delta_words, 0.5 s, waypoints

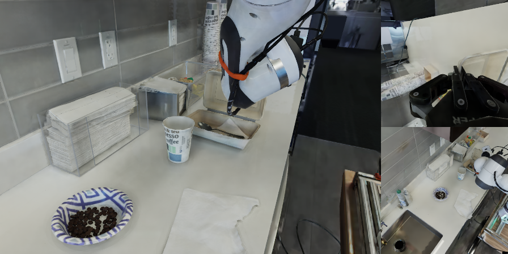R 235 253 842, 28 59 76, -29 80 -52, 7. Camera 435, 1 46 89, 100 -2 0

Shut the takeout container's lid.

R left 12 up 7 near 5 tipaway 7 ccw 1 tipright 3 close 7
